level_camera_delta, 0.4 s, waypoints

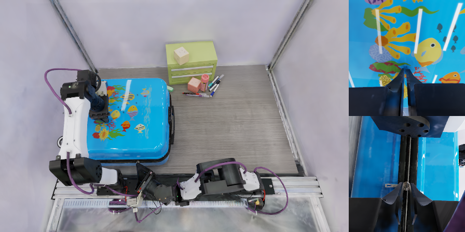R -192 834 221, -84 6 53, -4 -100 4, 12. L -321 711 398, -1 96 28, 100 -1 10, 0. Camera 951, -3 87 50, 100 4 0

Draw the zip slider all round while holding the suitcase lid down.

R500500500500500500488 L475474492500504505500
